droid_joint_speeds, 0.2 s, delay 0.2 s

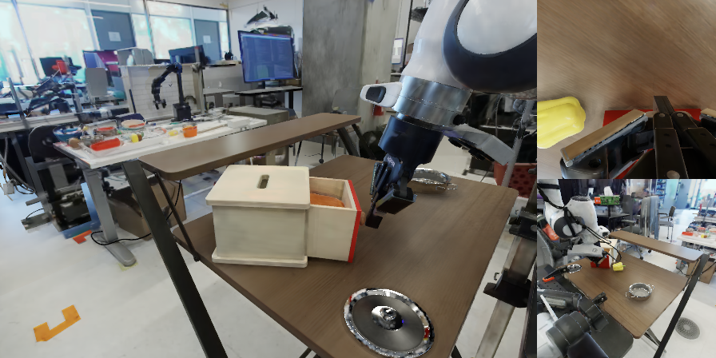R joints 6 40 12 -132 23 186 -47, 525 165 46, 21 17 -96, -62 79 0, 0. Camera 342 559 287, 69 -62 -37, -68 -73 -4

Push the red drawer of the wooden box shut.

[0.23, 0.10, -0.18, 0.31, -0.03, -0.22, 0.15, 1.00]
